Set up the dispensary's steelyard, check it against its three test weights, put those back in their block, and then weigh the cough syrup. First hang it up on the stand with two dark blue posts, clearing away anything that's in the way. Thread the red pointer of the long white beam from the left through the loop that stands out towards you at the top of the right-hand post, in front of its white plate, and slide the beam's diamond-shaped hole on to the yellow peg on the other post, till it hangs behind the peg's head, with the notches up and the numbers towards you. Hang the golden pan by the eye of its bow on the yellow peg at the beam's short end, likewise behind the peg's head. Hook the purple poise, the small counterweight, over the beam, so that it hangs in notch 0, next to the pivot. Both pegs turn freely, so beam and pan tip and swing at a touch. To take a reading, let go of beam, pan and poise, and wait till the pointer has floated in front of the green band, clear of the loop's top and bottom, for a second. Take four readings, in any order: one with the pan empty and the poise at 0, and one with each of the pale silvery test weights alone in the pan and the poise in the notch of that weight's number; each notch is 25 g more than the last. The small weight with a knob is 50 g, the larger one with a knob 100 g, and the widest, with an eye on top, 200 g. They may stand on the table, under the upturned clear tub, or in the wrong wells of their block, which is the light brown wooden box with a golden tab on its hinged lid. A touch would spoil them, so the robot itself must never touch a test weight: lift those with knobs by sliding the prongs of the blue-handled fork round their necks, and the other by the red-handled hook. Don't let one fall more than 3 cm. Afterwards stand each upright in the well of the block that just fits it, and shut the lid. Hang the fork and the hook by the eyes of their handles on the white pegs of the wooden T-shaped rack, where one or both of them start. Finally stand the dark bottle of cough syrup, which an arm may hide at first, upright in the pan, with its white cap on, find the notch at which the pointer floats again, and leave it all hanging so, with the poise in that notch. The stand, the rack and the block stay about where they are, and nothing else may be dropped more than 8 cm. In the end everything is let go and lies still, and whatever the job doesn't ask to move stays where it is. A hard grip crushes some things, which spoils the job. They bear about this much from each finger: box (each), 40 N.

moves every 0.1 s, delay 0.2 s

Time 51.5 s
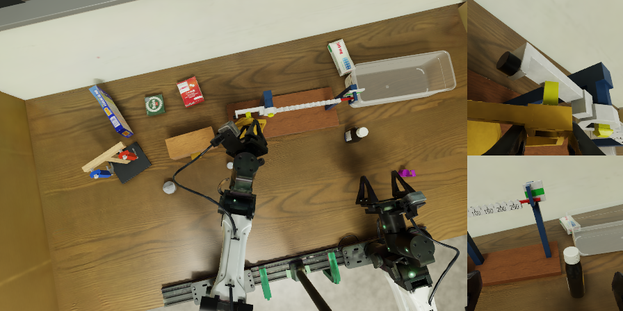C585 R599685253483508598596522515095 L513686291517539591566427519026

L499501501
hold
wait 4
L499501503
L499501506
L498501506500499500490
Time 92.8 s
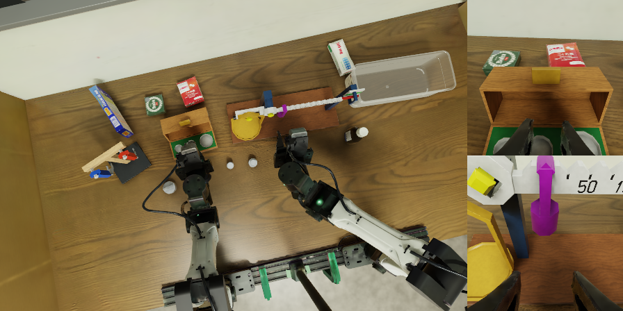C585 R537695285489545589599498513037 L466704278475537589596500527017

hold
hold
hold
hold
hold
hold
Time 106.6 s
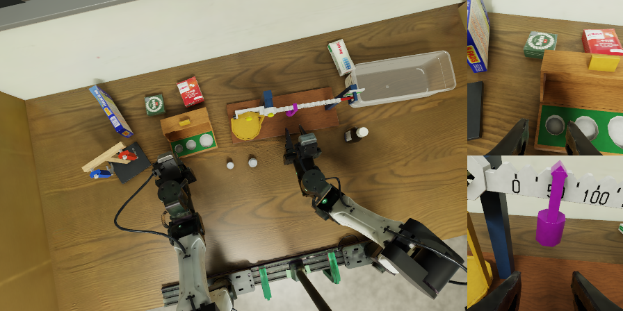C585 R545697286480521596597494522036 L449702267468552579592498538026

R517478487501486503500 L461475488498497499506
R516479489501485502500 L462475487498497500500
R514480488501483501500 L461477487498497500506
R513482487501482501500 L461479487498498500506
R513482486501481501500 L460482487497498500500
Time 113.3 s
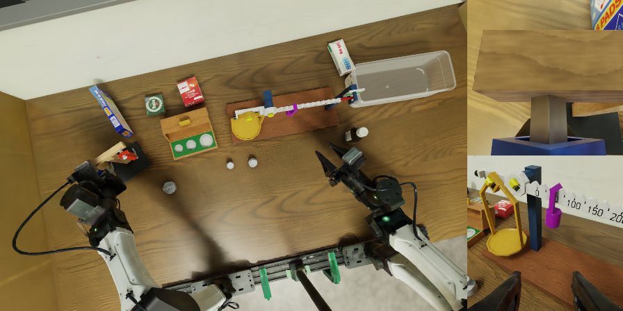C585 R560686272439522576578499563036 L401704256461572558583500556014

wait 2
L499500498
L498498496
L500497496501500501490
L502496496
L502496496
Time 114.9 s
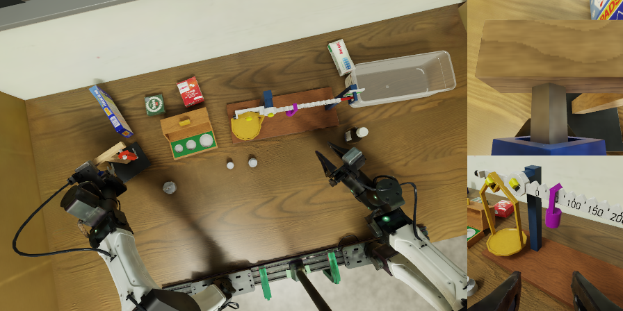C585 R560686272439522576578499563036 L401704255461572558583500556014

L500497500
L500497500
L499497500
L499497501
L499497501
L499497501
L499497501
L499497501
L500497499
L501496498
L502495496
L503495495
L503497496
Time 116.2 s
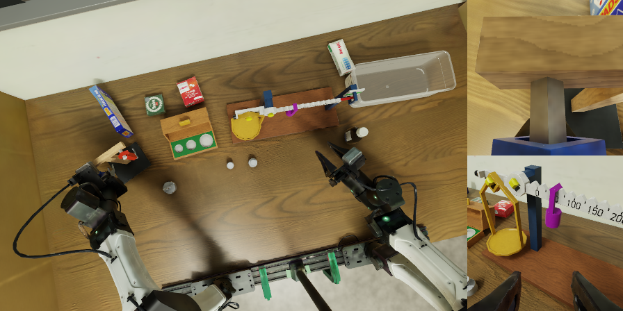C585 R560686272439522576578499563037 L402703254461572558583500556014

L502500499
hold
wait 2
L502500499500499500490
L504500497
L505499495
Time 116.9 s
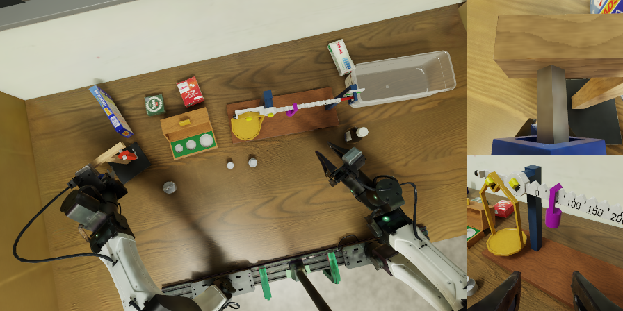C585 R560686272439522576578499563037 L402703253461572558583500556014

L504498496
L501497498
L499498499
L498499500
L499499500
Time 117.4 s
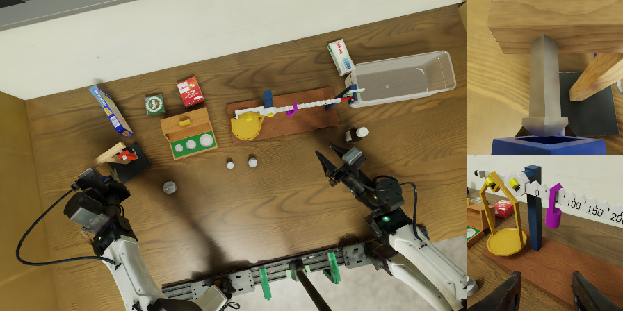C585 R560686272439522576578499563037 L404703251461572557583500556014

L498498501
L498498501
L498498501
L498498501
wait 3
L504499494
L509499488499499499490
L517499477500500499490
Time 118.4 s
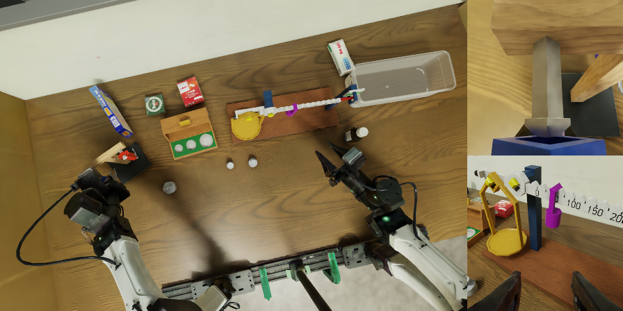C585 R560686272439522576578499563037 L404703251460572558583500556014

L522500470500501500490
L531497475503507500490
L538492487506514500490
L532492497506515500490
L535491501507518499490
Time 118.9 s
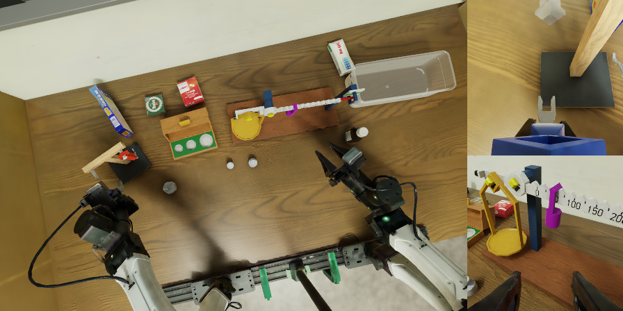C585 R560686272439522576578499563037 L413700240461570560583500555014

L539490502507521499490
L535492502506519499490
L538490503507520499490
L543492502508522498490
L538496501506519497490
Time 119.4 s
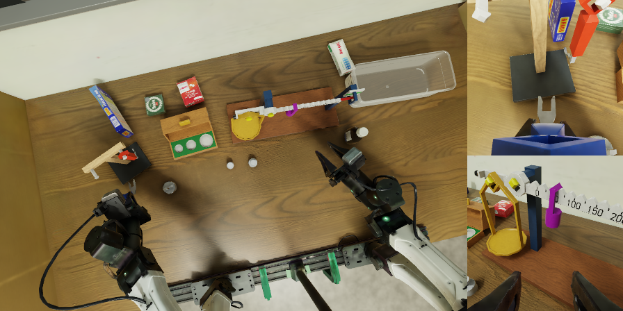C585 R560686272439522576578499563037 L425694240472562573592497538014

L541497501507521498490
L545500501508522498490
L538502500506519498490
L540504502508520498490
L544507502509522499490
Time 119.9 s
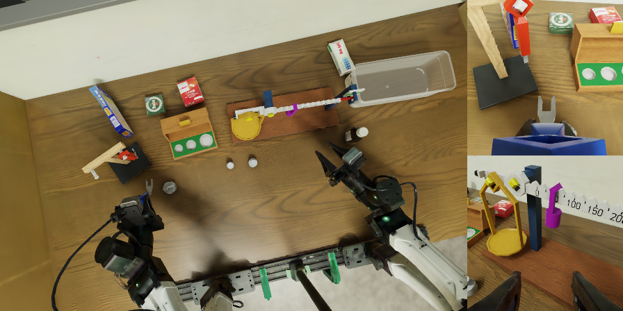C585 R560686272439522576578499563037 L439691238488556582598494518014

L539509501507519498490
L540512501507520498490
L543515502508522499490
L543518502507521498490
L545521501507522497490
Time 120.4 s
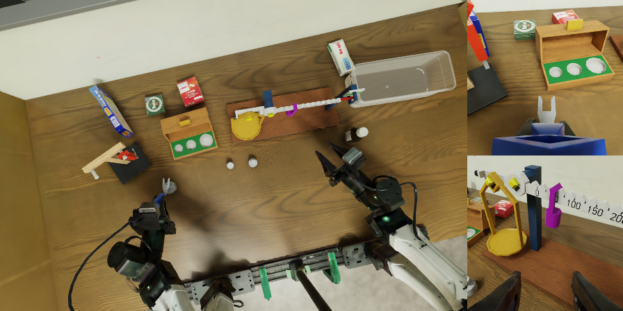C585 R560686272439522576578499563037 L450695238503547588600495499014

L545524500508522497490
L544529499507521496490
L546533497505521495490
L547534496505521495490
L545532495505521495490
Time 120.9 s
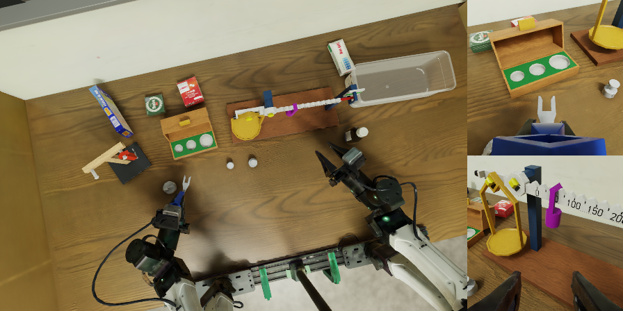C585 R560686272439522576578499563037 L463702238521538590597500477014

L545533494504520494490
L543529494504519495490
L541527493503518494490
L530520492501514494490
L526515498499510494490
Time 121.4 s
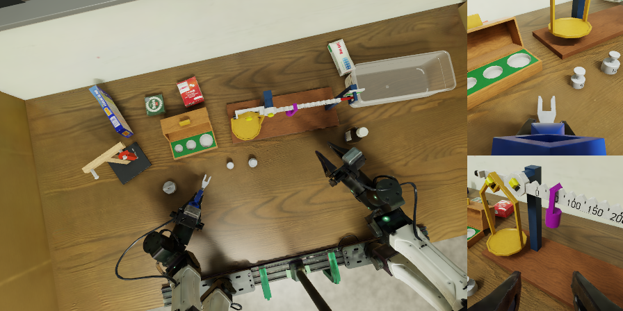C585 R560686272439522576578499563037 L475713238539530587591504458014

L524509503500508496490
L523511505498507494490
L518514502495504493490
L514514502494502493490
L513512502495502494490
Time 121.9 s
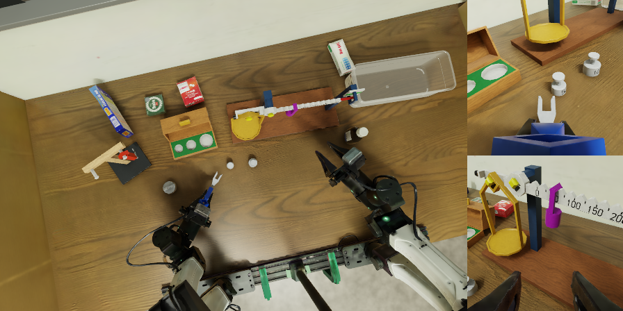C585 R560686272439522576578499563037 L481714241546526585587507451014

L512512502494502494490
L512512502494502494490
L511511504495501495490
L509510504495501496490
L507511501495501495490
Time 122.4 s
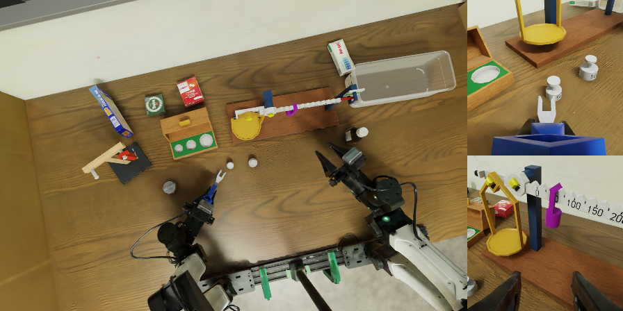C585 R560686272439522576578499563037 L484715243547526584587505450014

L506510500496501496490
L506510499496502496490
L506509499496502496490
L506509498496502497490
L505507499497502497490
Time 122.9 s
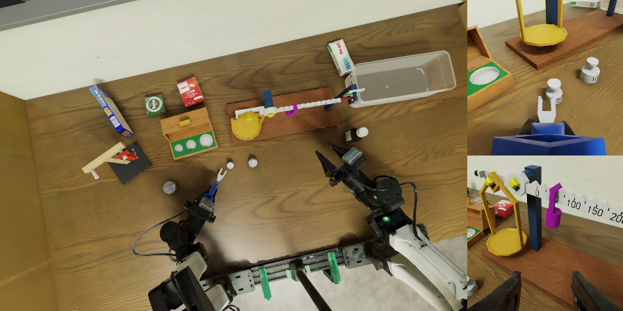C585 R560686272439522576578499563037 L484716244547526584587503451014

L503504500
L502502500
L501499501
L501498501
L500498501
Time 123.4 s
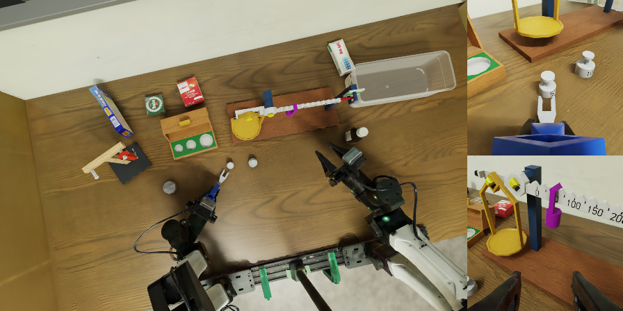C585 R560686272439522576578499563037 L485718243548528583587499450014

L500498501
hold
hold
hold
L500499501
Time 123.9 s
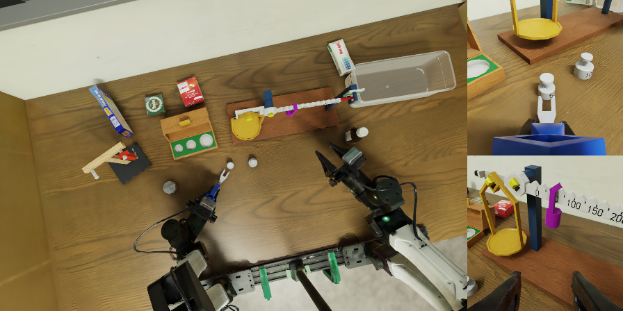C585 R560686272439522576578499563037 L486717243549527583586499449014

L500500502
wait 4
L501500503500501501490
L502500506501502501490
L503500507501503501490
L503501507501503501490
L504499507501503501490
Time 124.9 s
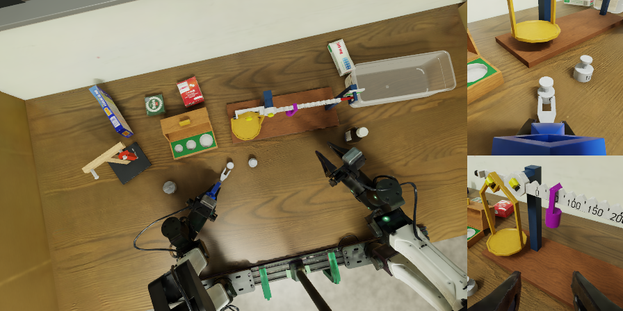C585 R560686272439522576578499563037 L487717245551527582585500447014

L504500506501503501490
L503500503
hold
hold
hold
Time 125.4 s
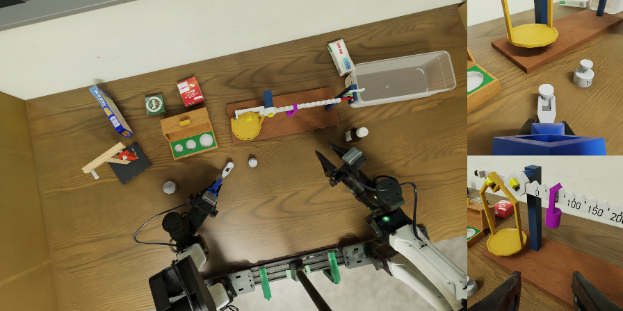C585 R560686272439522576578499563037 L488717247553526581583501445014

L503501503499499500490
L504500505497498499490
L503500508496496499490
L499499507497496499490
L499497508498495499490
L499497508498495499490
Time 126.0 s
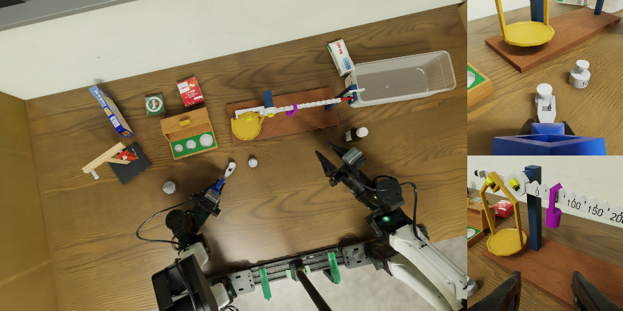C585 R560686272439522576578499563037 L490718248554528580583498445014

L500498509497494499490
L498498508498494500490
L497498505498495500490
L495498503499495501490
L495498502500496501490
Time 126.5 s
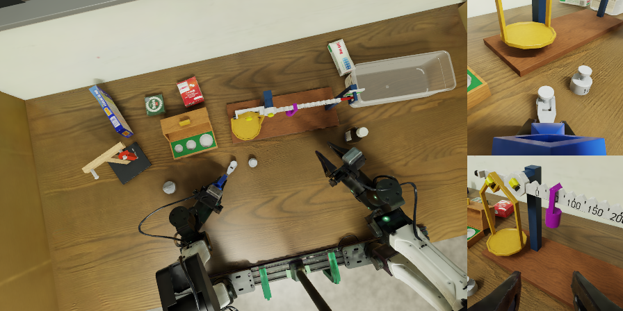C585 R560686272439522576578499563037 L492717251553529580584495446014

L495498502500496501490
L495499502500496501490
L496498502500497501490
L496498501
L497499500
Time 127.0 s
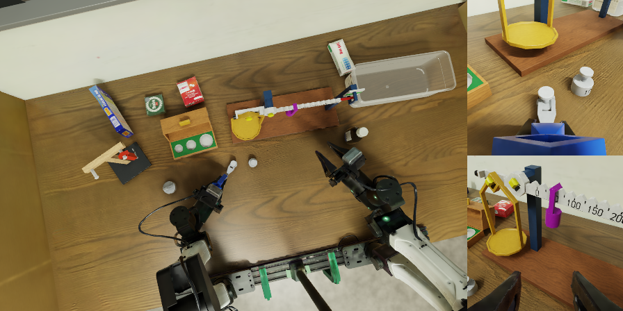C585 R560686272439522576578499563037 L491717251551529581585495448014

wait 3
L501499499
L502499499
L502499499
L501500498
L501500498
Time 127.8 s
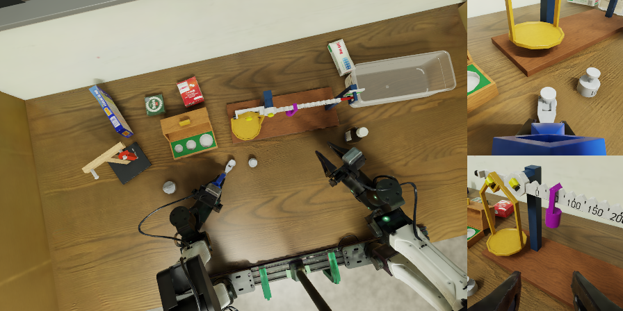C585 R560686272439522576578499563037 L490717252550530582586496449014

L502500498
L503500501
L504501504500502500490
L504501507
L503501507
L501501506
L499501506
L499501506
L499501506
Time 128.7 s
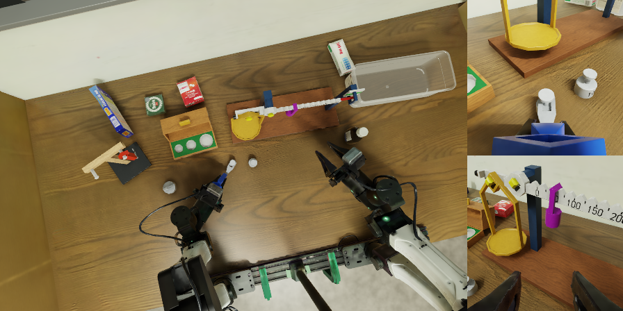C585 R560686272439522576578499563037 L491717252551530581585496448014

L499501506
L500501505
L500503503
L500503501
L499502501
hold
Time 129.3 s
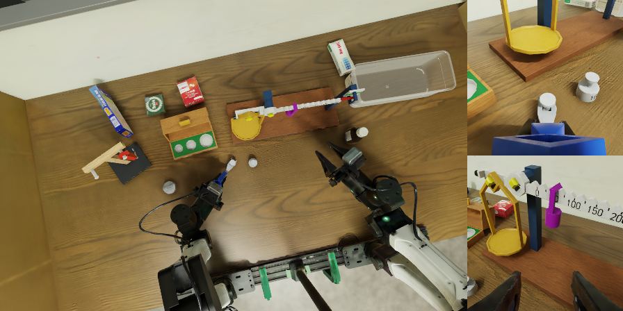C585 R560686272439522576578499563037 L491717253551529581585496448014

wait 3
L499494501502500501490
L499488502503500502490
L499483503505501502490
L498478504508501503490
L498476505509501504490
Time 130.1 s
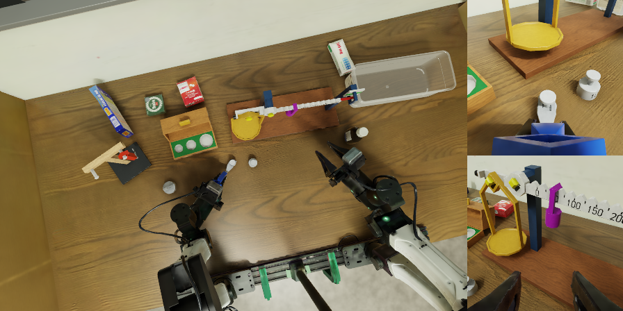C585 R560686272439522576578499563037 L491717253551530581585495448014

L498476505510501504490
L498479504509501504490
L499483503507501503490
L499485502506501503490
L499485502506501503490
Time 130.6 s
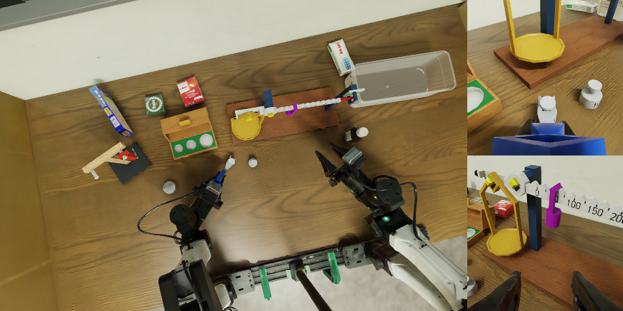C585 R560686272439522576578499563037 L491714254550527582585499448014

L499486502506501502490
L499486502506501502490
L499489501505501502490
L500493500503501501490
L501496500
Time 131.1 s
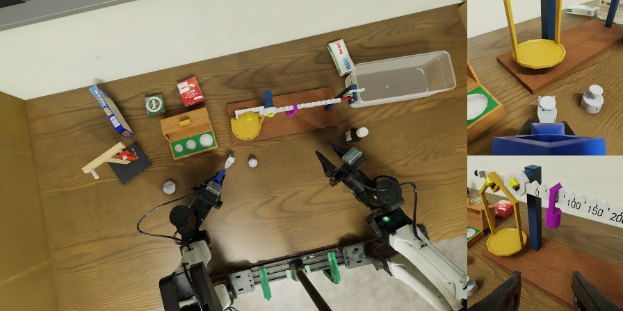C585 R560686272439522576578499563037 L490711255550525583585502448014

L501498499
hold
hold
hold
hold
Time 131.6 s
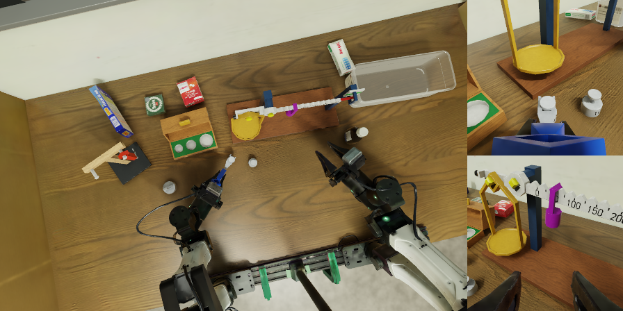C585 R560686272439522576578499563037 L491710255551524583585503447014

hold
L498494501502499501490
L496487502504499502490
L499482505505498502490
L502481507504497501490
L505480514501494499490
L508477521499491498490
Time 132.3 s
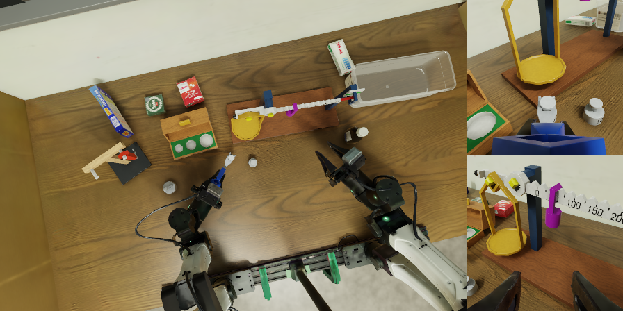C585 R560686272439522576578499563037 L491704256550520584585510448014

L510471530498487496490
L509465536499484495490
L510471529499478494490
L511480521498474493490
L508500504497472492490
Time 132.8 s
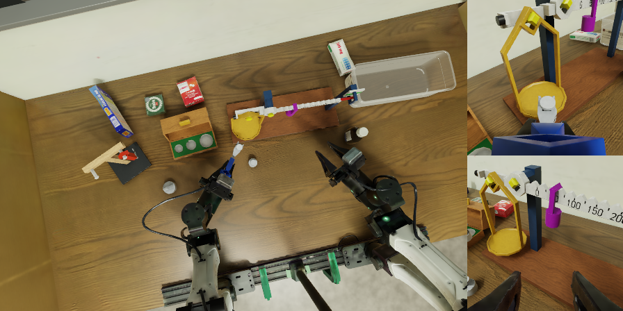C585 R560686272439522576578499563037 L500692264544517588588509454014

L503515492496471492490
L496525497495474493490
L493528509493478494490
L490524524494483496490
L492521532494488497490
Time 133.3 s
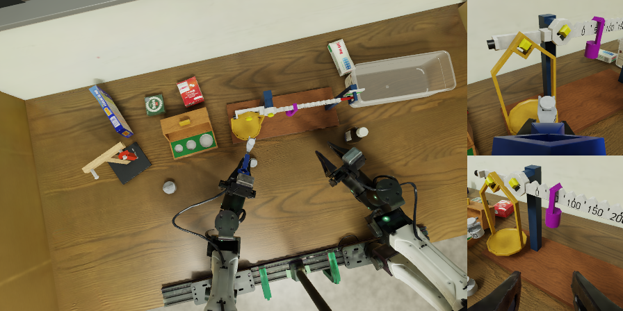C585 R560686272439522576578499563037 L509690265526513596596503473014

L495510537498491498490
L498507533498493499490
L499510523497495499490
L498515517495496499490
L498520514494496499490
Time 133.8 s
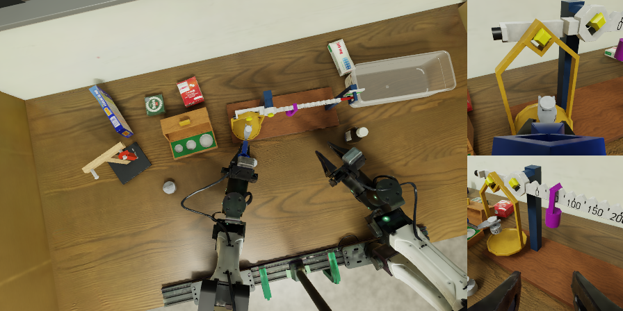C585 R560686272439522576578499563037 L509694276519516597598502481014

L498521512493496499490
L497519510494496499490
L497517509495496499490
L498517508495496500490
L497519508494496500490
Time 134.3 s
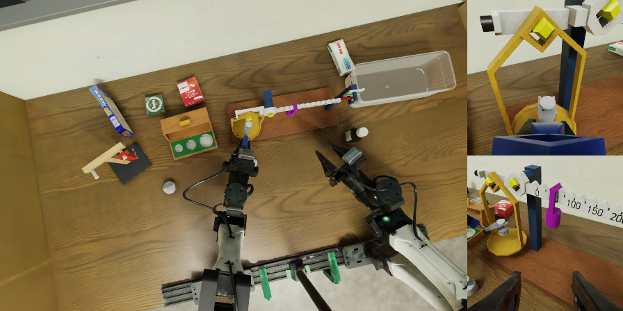C585 R560686272439522576578499563037 L509697280519520596598501481014

L498519508494496500490
L498517507494497500490
L498515506495497500490
L497512505497497499490
L497511504497497499490
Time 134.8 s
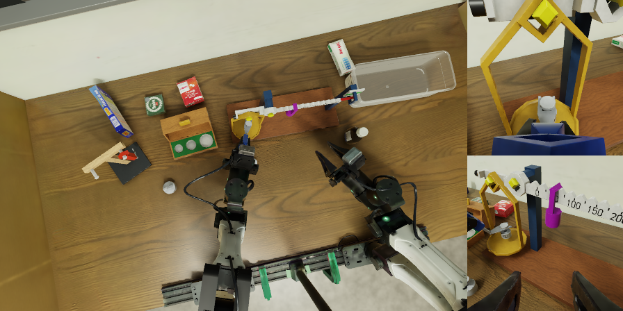C585 R560686272439522576578499563037 L509700281518524595598501481014

L497512503497497499490
L497511503497497499490
L497511503497496499490
L497508503498497500490
L498504502
